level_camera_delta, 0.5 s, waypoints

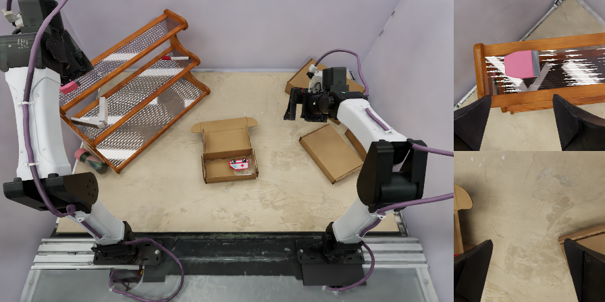R 249 732 543, -29 77 57, 95 28 11, 87. L -411 498 488, -53 65 54, 72 0 70, 74. Camera 861, 0 88 48, 100 -1 0

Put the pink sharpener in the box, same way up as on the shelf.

R500500500500500500499 L465533533499489500501
